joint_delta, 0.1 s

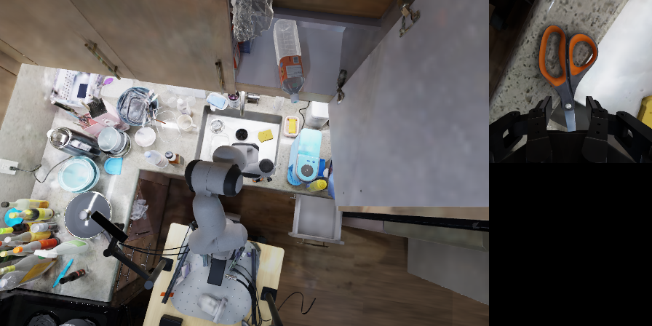R joints 21 35 -29 -142 77 167 109, 390 -164 39, 6 -6 -100, 81 59 1, 43. Camera 162 -82 1532, 17 4 -99, 21 -98 0

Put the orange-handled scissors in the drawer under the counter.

R489526513518517510478501
